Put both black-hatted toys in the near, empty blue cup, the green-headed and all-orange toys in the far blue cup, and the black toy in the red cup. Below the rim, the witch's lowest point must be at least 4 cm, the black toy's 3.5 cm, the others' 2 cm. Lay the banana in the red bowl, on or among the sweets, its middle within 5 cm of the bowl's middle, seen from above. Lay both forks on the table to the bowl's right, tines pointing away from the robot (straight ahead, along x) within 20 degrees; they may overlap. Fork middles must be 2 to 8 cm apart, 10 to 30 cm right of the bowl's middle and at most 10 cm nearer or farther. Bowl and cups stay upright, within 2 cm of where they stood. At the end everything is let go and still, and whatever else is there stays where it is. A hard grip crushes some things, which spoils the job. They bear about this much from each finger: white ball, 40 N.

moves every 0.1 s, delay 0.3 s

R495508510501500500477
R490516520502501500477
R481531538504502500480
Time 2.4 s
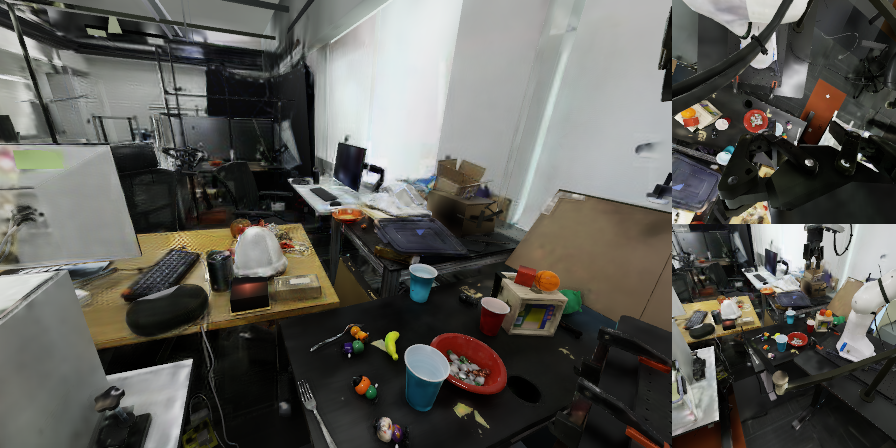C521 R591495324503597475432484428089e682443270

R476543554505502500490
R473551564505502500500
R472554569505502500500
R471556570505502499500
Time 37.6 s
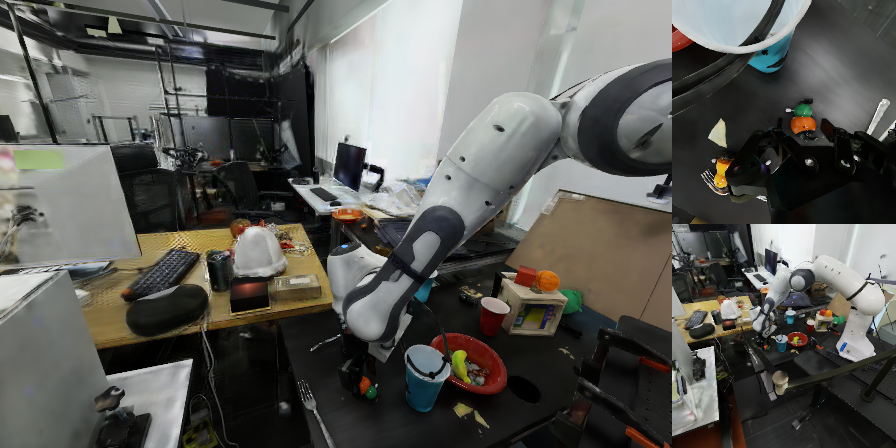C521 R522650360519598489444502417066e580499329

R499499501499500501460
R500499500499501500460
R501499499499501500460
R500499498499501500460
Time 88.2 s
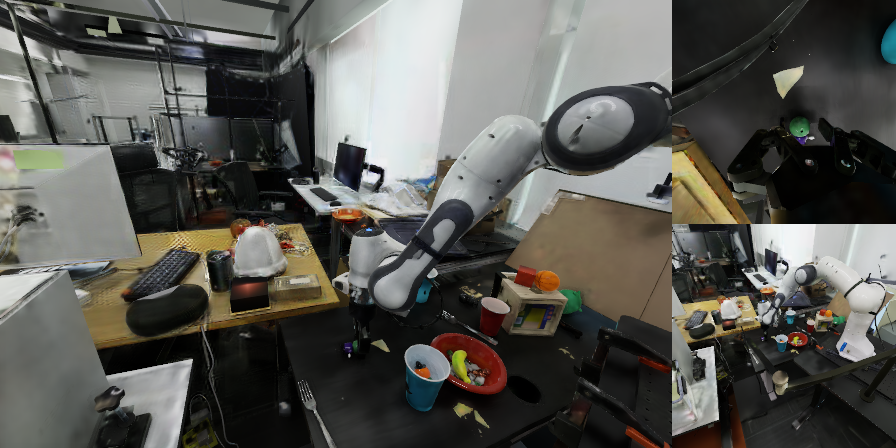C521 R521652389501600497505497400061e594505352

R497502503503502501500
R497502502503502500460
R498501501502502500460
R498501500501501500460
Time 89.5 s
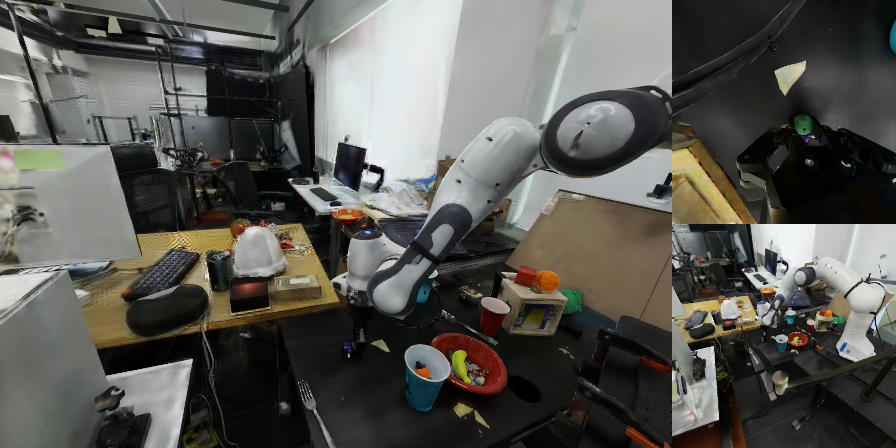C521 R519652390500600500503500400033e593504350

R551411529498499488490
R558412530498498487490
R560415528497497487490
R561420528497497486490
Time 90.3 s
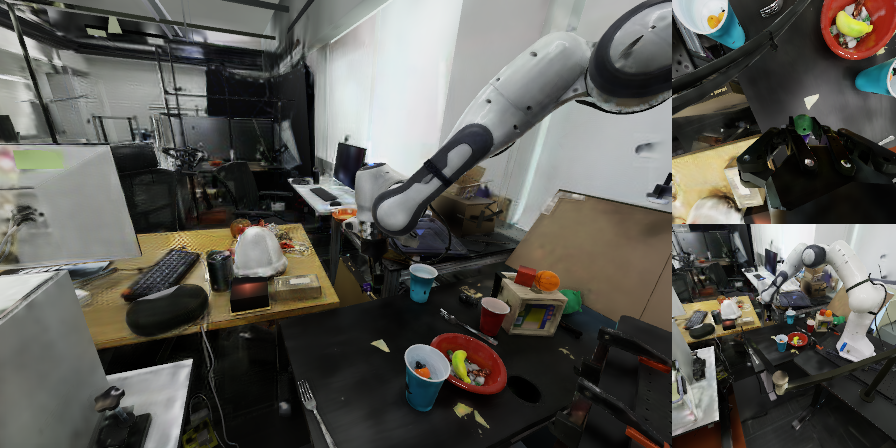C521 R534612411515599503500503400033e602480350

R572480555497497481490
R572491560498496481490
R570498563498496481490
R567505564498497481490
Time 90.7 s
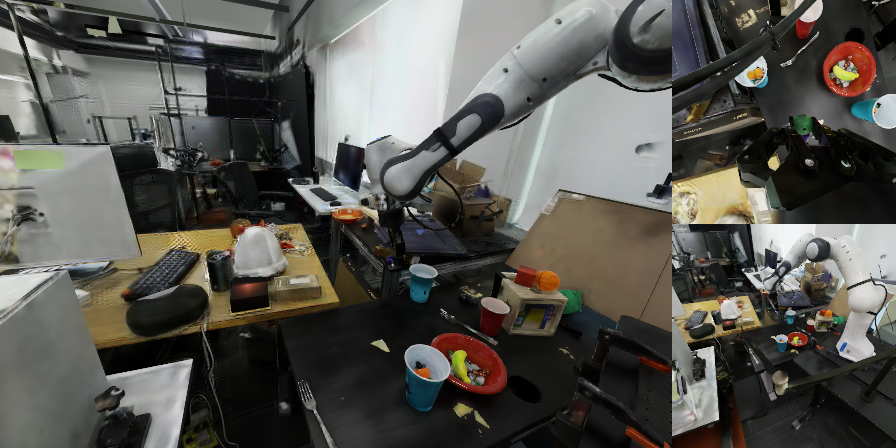C521 R553597424530595502500502400033e607474350

R564509564498497481490
R549522551497497484490
R536534539497497488490
R520539523497498492490
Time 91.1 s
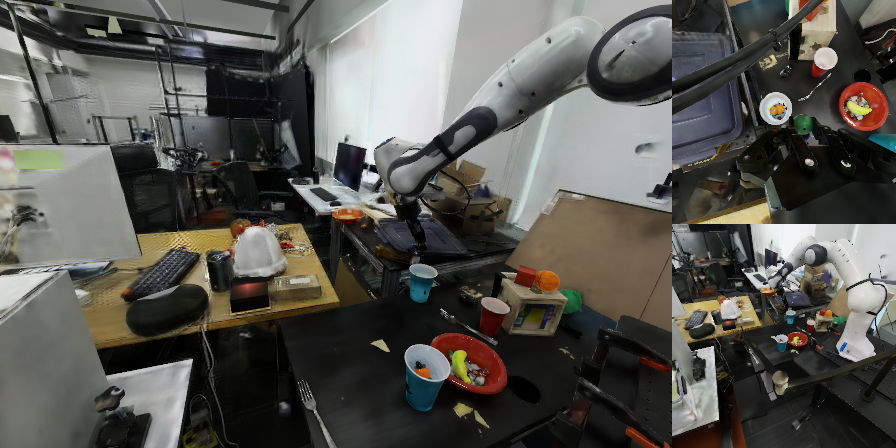C521 R574595442547588503501503400033e608481355

R511539513497498495490
R506530507497498496490
R505521506498498497490
R506513506498498498490
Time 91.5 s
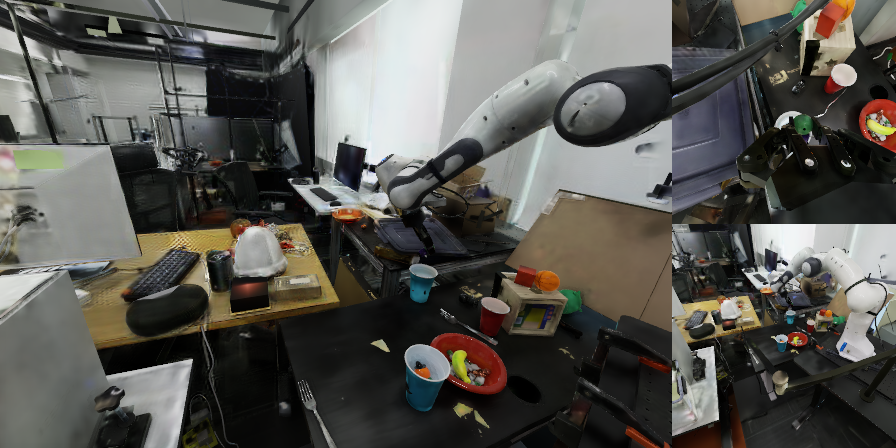C521 R584605452555583502501502400033e607495361

R507508505498498498490
R507503504498499498490
R507500504498499498490
R508498504498499498490
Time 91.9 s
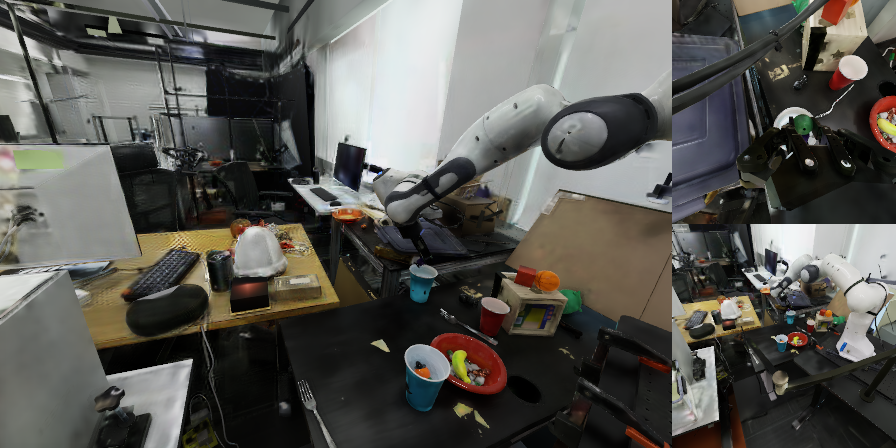C521 R584613453556583502502502400033e606503362

R508497503498499498490
R509497502498499498490
R509497502498499498490
R508498501498499498490
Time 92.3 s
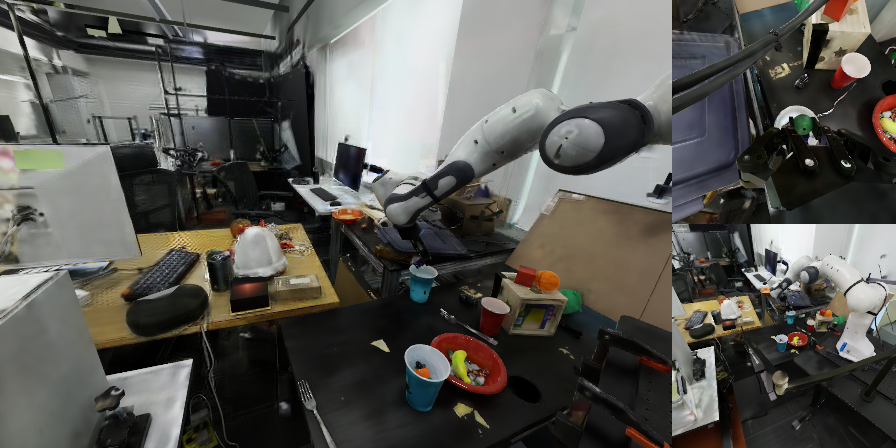C521 R584614453556583503502502400033e606504362

R506499501
R502500500
hold
R498501499
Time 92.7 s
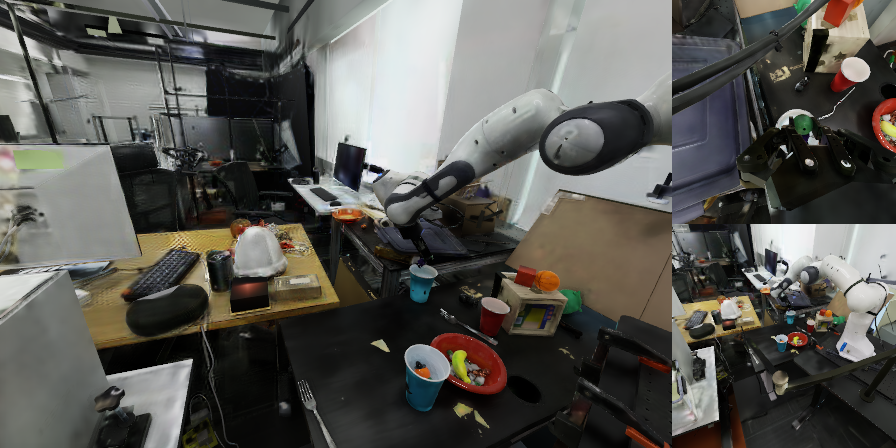C521 R586614454558582503503501400033e606505362

R498500499
hold
hold
hold
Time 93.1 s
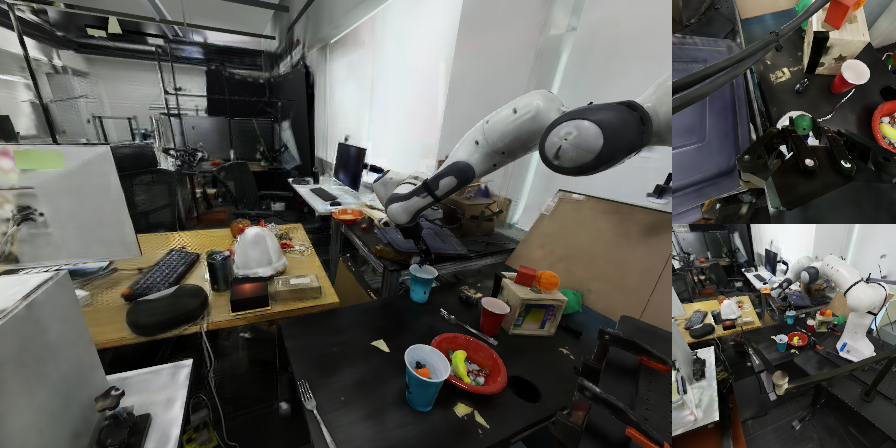C521 R586614454558581502503500400033e607505363

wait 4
R500510499
R501520499
R501528500
R500532501
R498530503
R497526505
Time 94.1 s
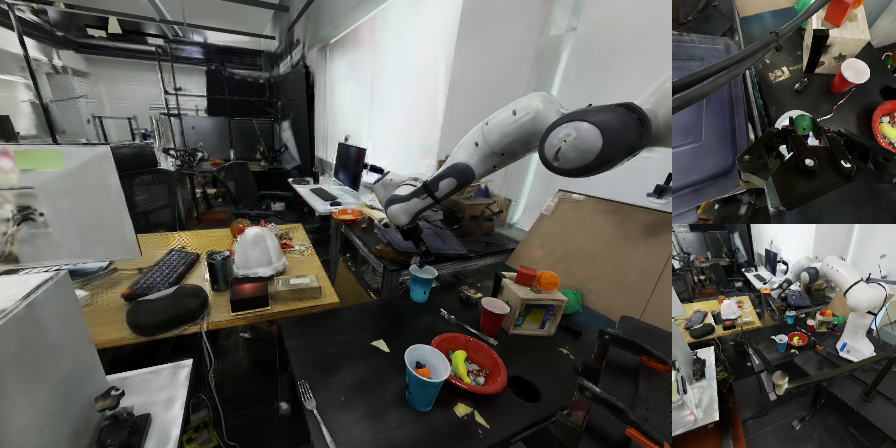C521 R586616453558581501503499400033e607507363

R496520506
R495516506
R495511506
R495507505
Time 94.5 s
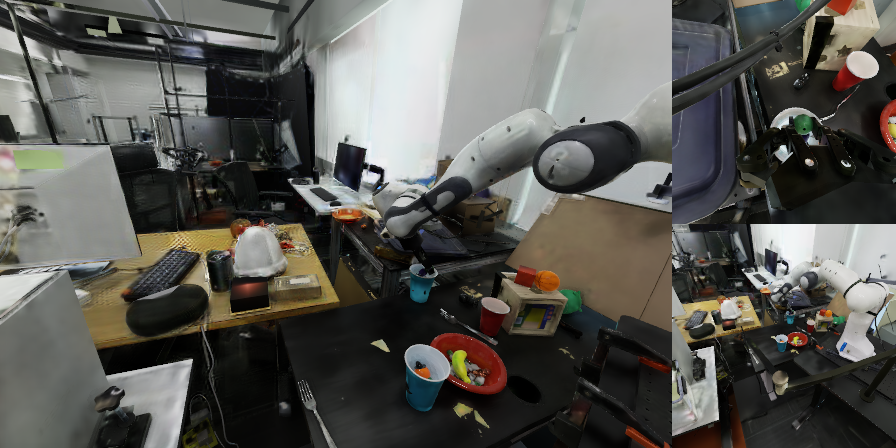C521 R587624452559581501503498400033e607513363

R496504504
R497502503
R498502503
R498502502
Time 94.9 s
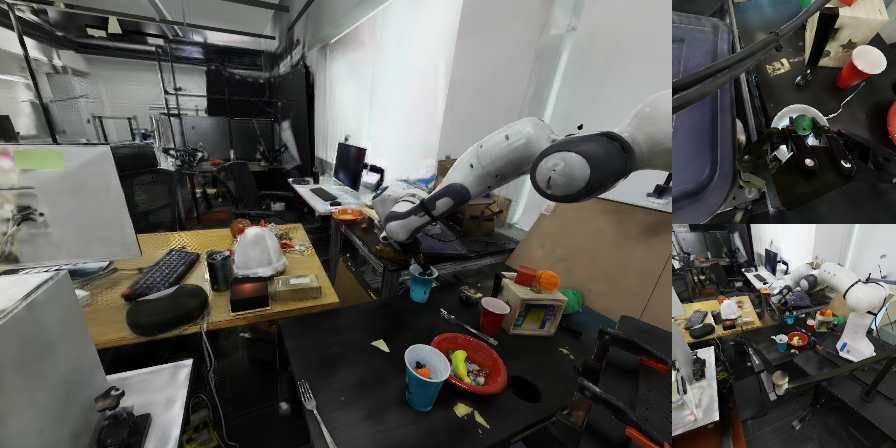C521 R587626453559581501504499400033e607516363

R498503502501500501514
R498503501501500501507
R498503501501500501507
R499502501
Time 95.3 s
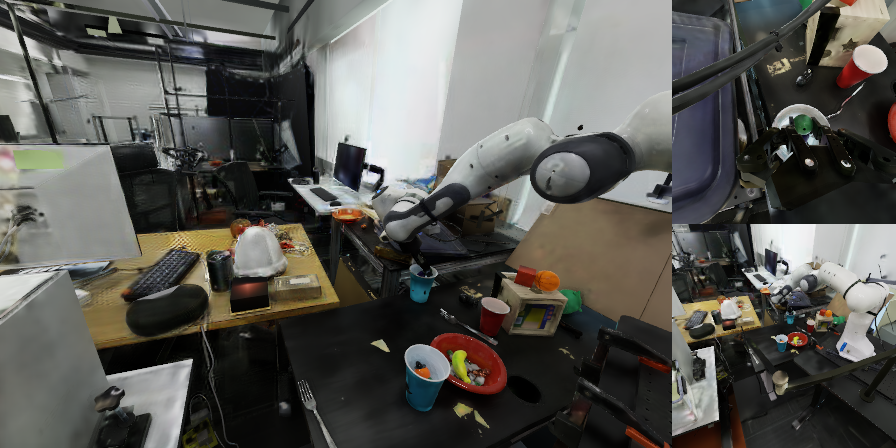C521 R587626453559581501504499400033e607517363

hold
hold
hold
hold
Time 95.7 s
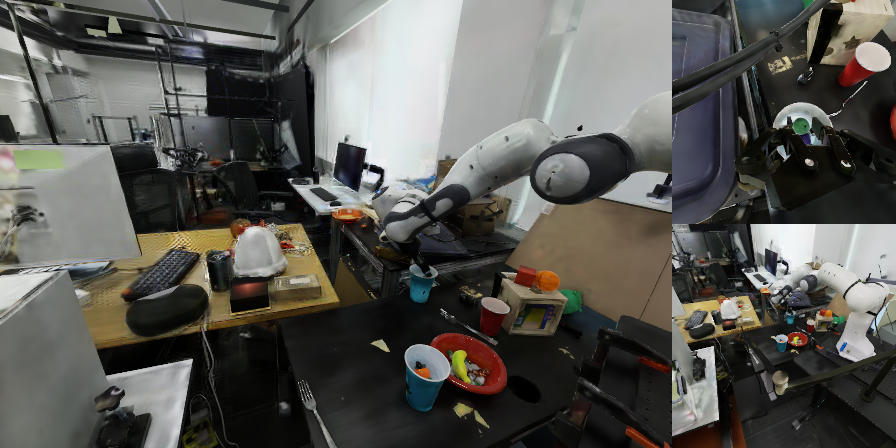C521 R586627454558582502504500400040e607517363

R500485499
R500471499
R509448498499507501500
R518430496499512502500
R541434491498527506500
R560446487498539509500
R574469484499547511500
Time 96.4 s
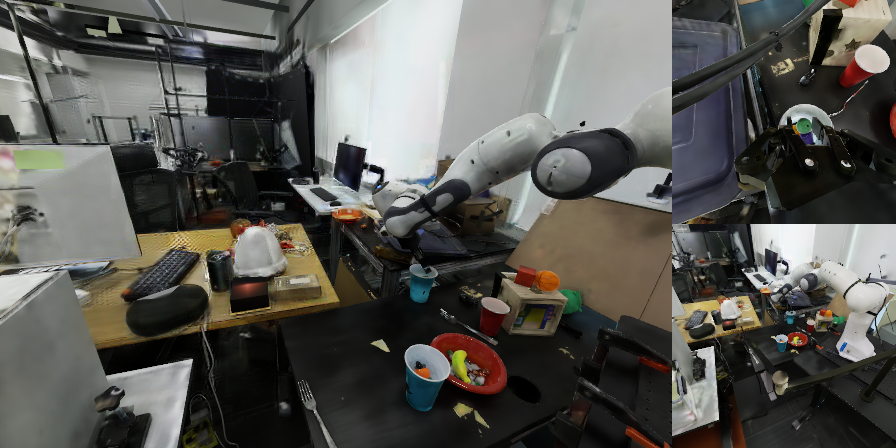C521 R586621456557582503502502400040e608513364

R579486482499550511500
R565518480500542509518
R547543480501534507518
R522556480500521503516
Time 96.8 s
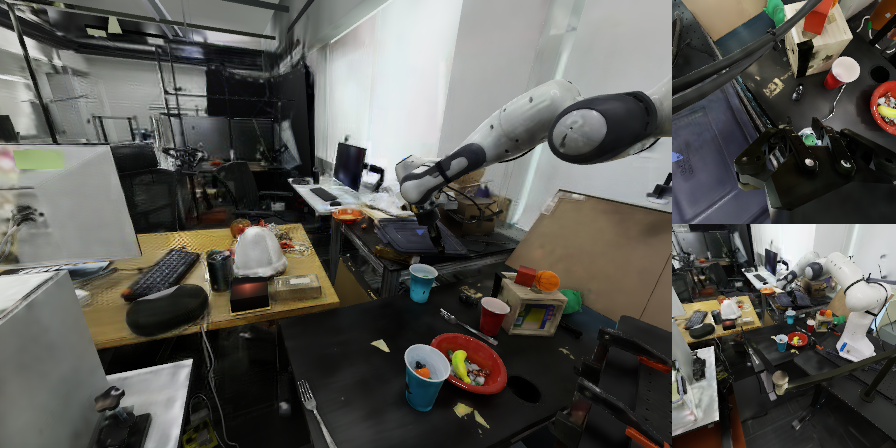C521 R601607458547587486466503406040e616501368

R504559481499511501506
R493551486499504500500
R490542492
R491530497
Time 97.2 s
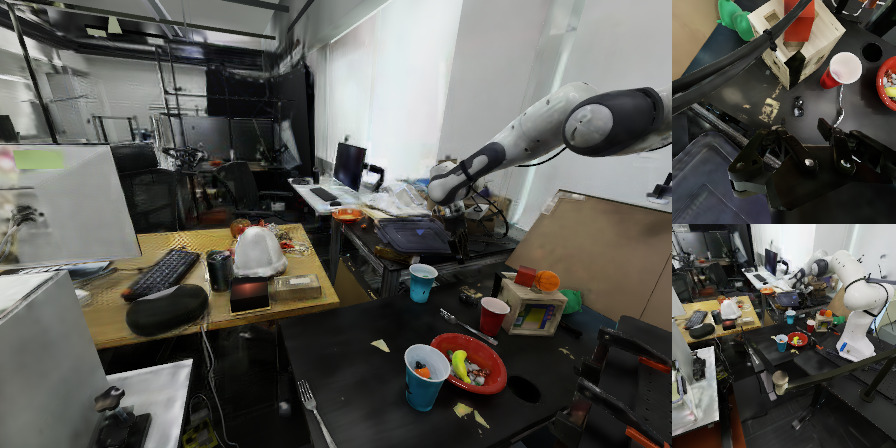C521 R619618455533590473436500423059e627499372

R492522500
R493515501
R493512501
R494507501
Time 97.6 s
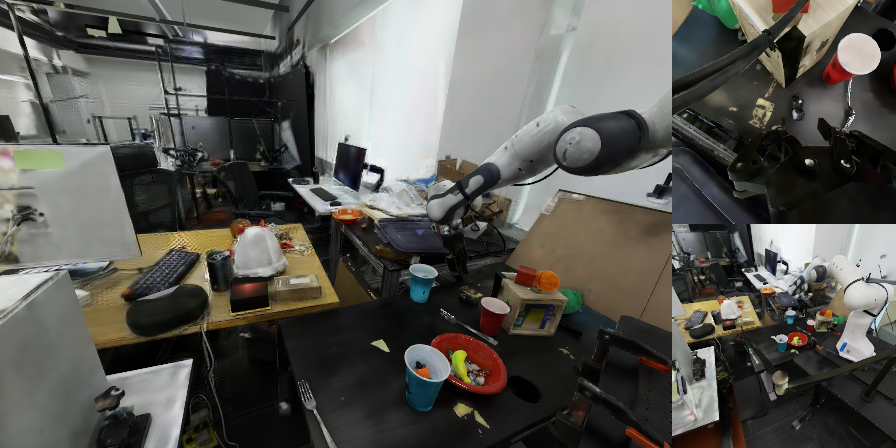C521 R618631452533590472435500424059e626507373

R494504500
R495502499
R495500498
R495500498
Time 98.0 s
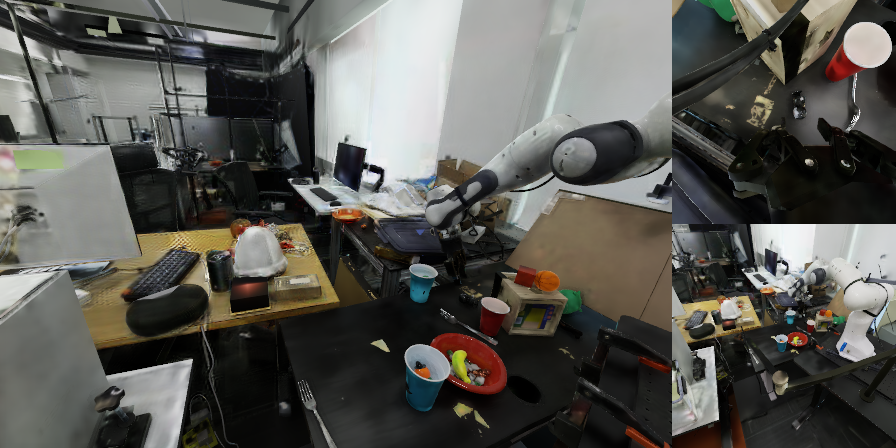C521 R618635453533590472435500424059e626511373

R496500498
R497500497
R498499497
R499499497
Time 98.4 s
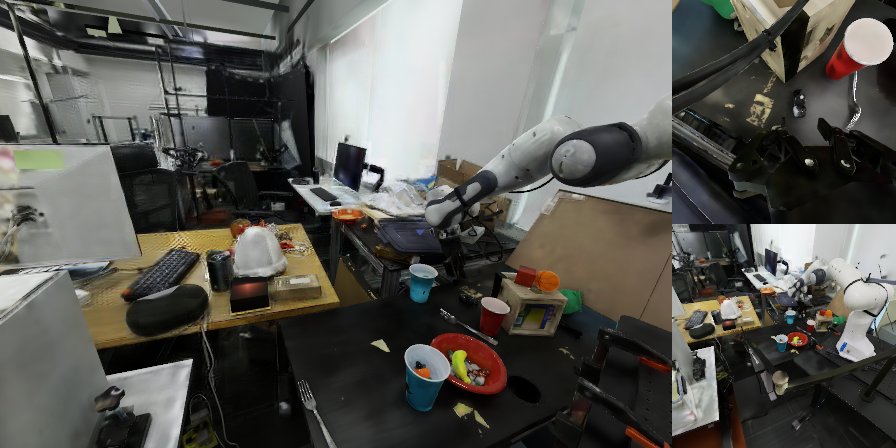C521 R617635453532591472435500424059e626512373

R500498498
R501498498
R501499499
hold
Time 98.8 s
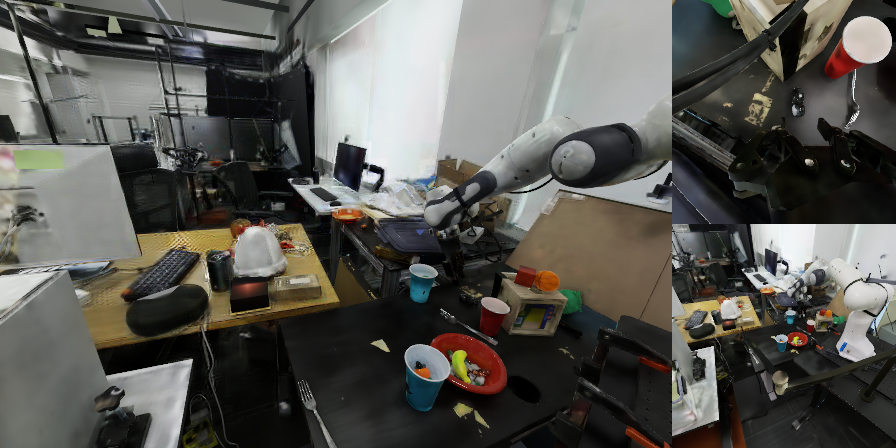C521 R616635453532591472435500424059e626512373

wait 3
R503509496500499500500
R506520492500498500500
R510529489501497500500
R512536488501496500500
R513534490501497500500
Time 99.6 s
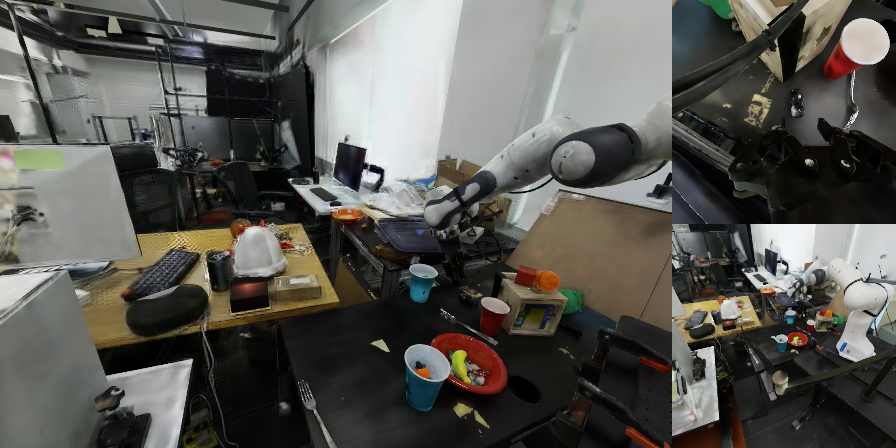C521 R617636452532590471435499424059e626513373

R514529493502497500500
R513522497502497500500
R512517498502497500500
R510513499502498500500
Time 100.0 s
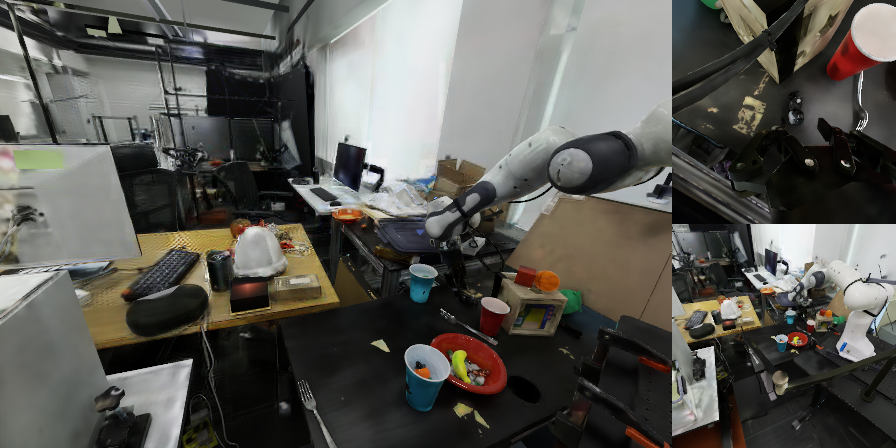C521 R618645448533590471435499424059e626516373

R509511500502498500500
R508508501
R506505502
R506503503502498501500
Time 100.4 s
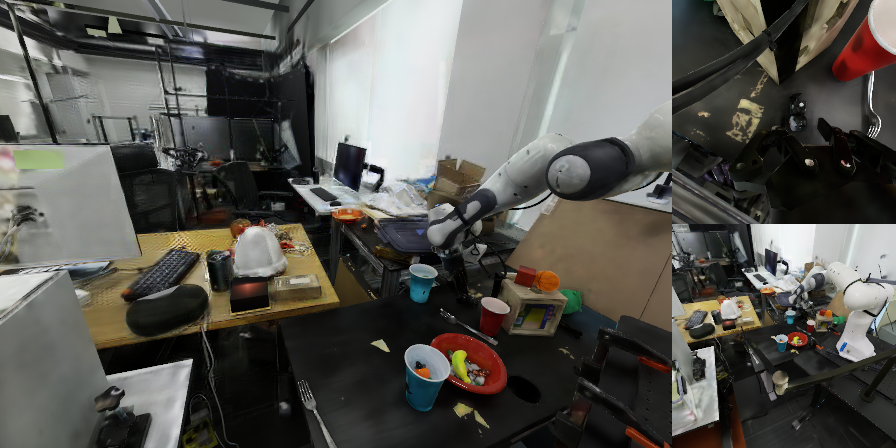C521 R620650447533590471435499424059e626518373

R506502503502498501500
R506502502
R506502502
R506501500501498500460
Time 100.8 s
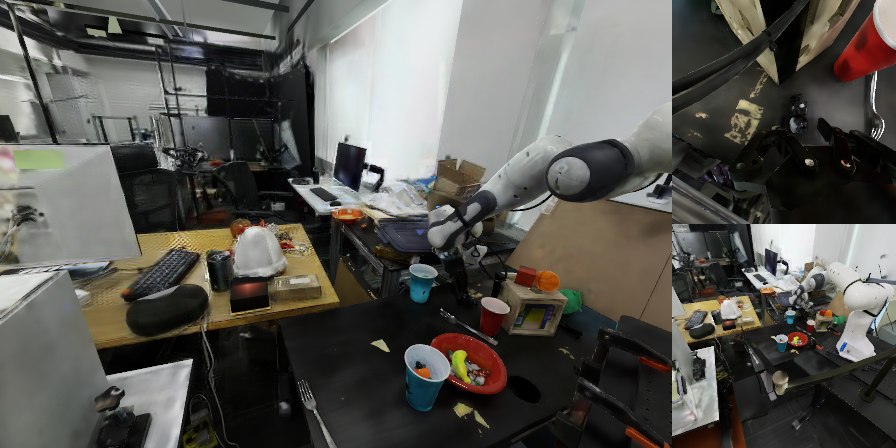C521 R621651446533590471435499424059e626519373

R504499500500498500460
R503497500500498500460
R501496500500498500460
R500494500500498500465
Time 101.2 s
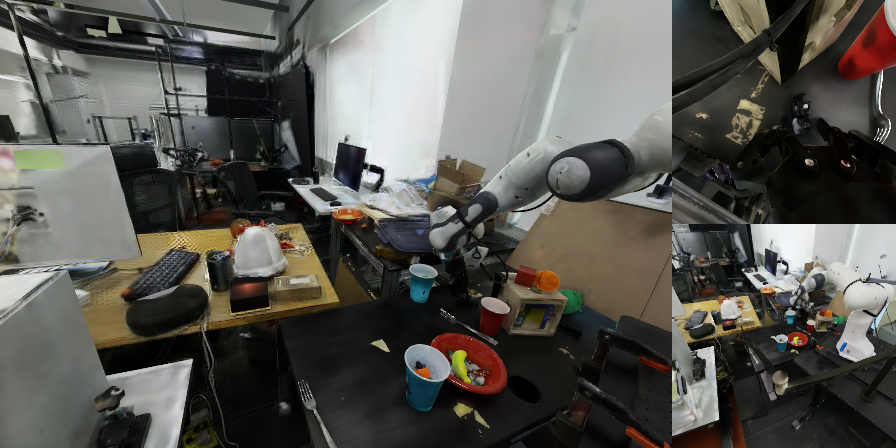C521 R622652447532590472435500424051e627519373

R500494500500498500471
R500495499499498500471
R500495499499498500471
R500496499
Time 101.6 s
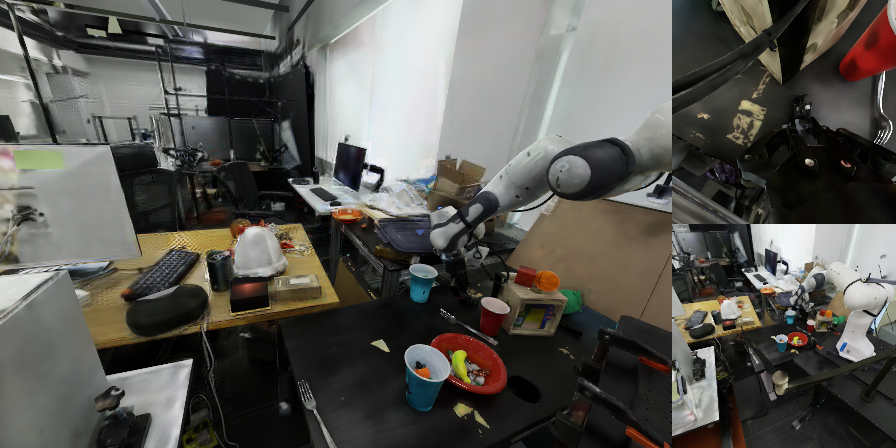C521 R622652447533591473436500423030e627518373

R500497499
R500497499
R499497499
R499497499
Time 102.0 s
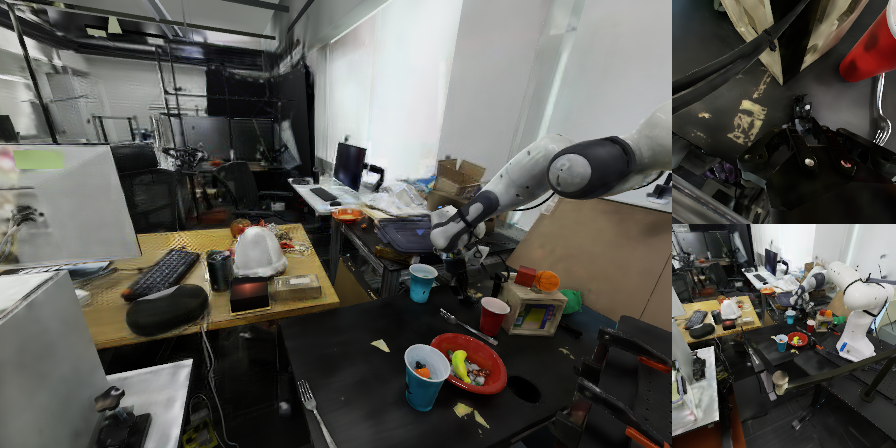C521 R622651447533591473436500423030e627518373

R499498499
R499499498
R499500498
hold
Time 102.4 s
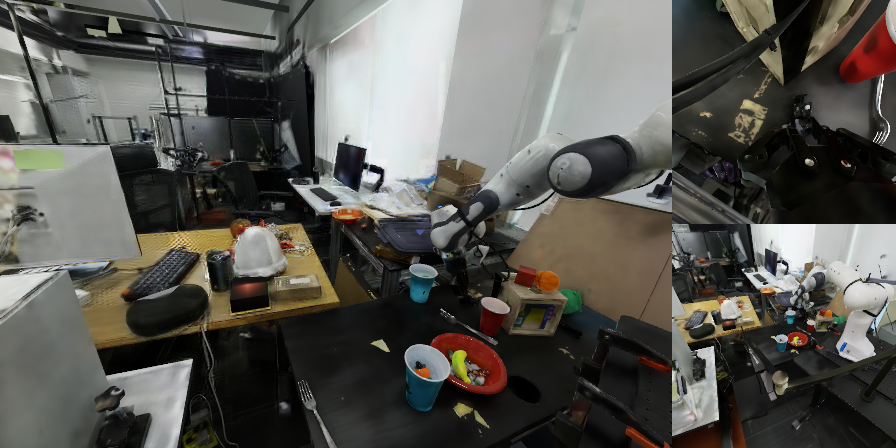C521 R622651447533591473437500422030e627517373

hold
R499485499
R500471500
R500446497501504501490
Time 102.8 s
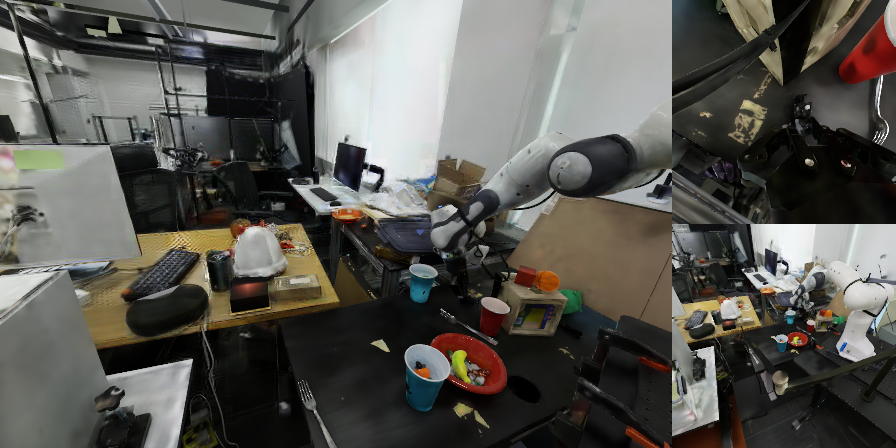C521 R622651447533591473437500422030e627516373

R501426494502508502490
R502411489504513504490
R502404484505517506490
R503404477507523508490
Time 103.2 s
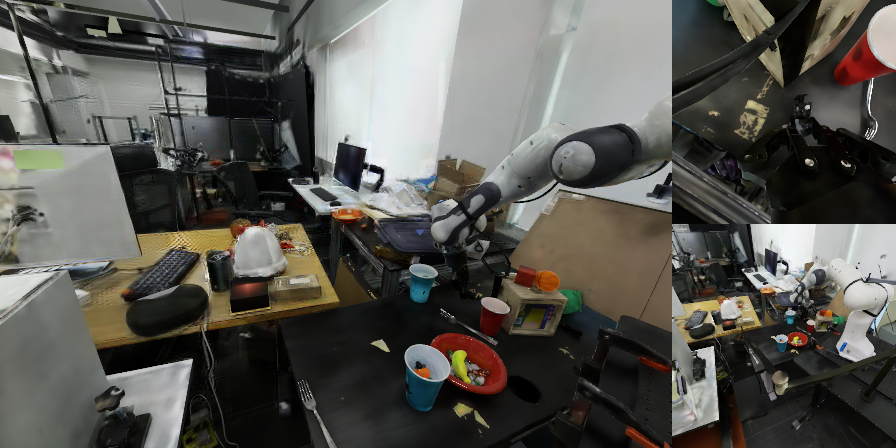C521 R622643448532591474437500422030e627509373

R504408473509527510490
R506429469514534512490
R506448466517540513490
R507472464519543512490
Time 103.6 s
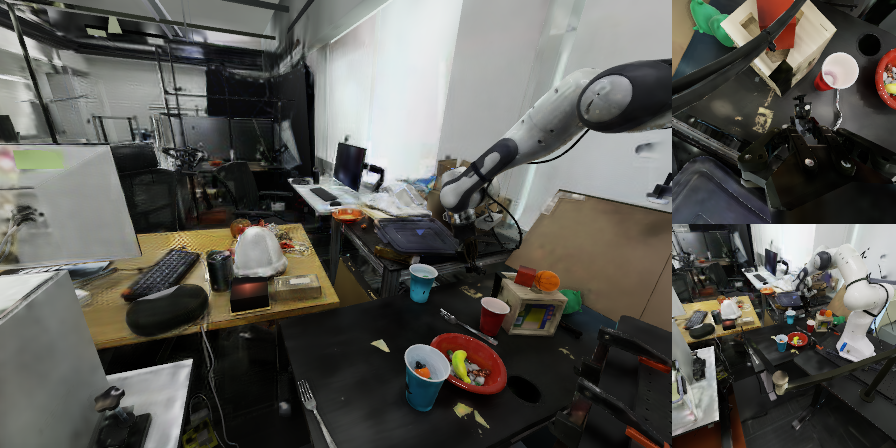C521 R621616447526593475428501431030e629485368

R508487463520544510490
R508496466521544508490
R507497469522544506490
R507496471523544503490
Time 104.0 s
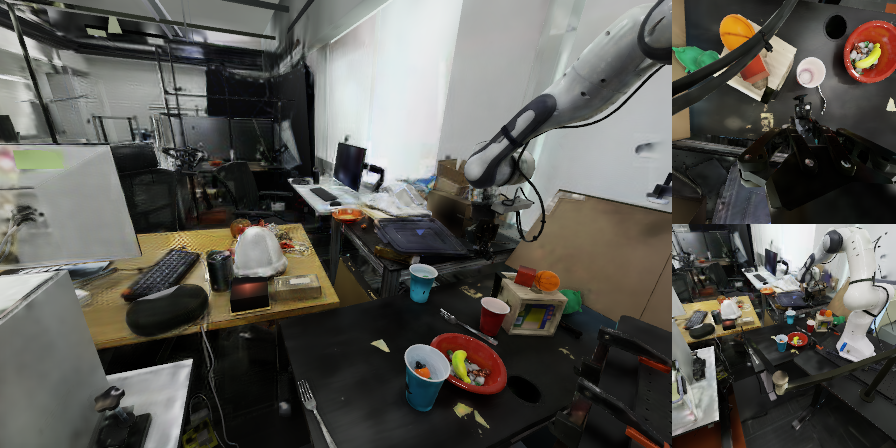C521 R622601440508599485409502459030e635463357

R506494473523544501490
R504492477521541500490
R504492481520538499490
R504492487518534498490
